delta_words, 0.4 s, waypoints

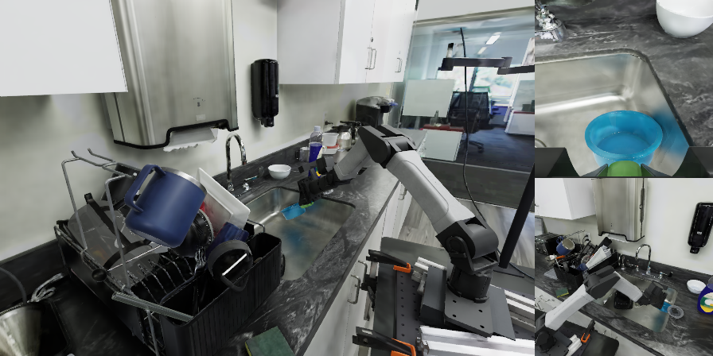R 150 483 990, -55 54 64, 74 -4 67, 33. Camera 620, 0 35 94, 100 1 0

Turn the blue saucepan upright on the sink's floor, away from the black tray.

R left 2 down 44 near 23 tipnear 3 ccw 2 tipleft 1 close 5
